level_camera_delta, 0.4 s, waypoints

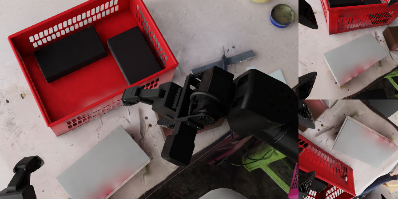R -22 944 264, -54 84 9, -79 -54 30, 92. L -216 950 111, 18 87 46, 19 43 -89, 92. Camera 1063, 0 95 30, 100 0 0

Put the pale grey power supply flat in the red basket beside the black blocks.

R460522484513481496500 L516524498497515509500
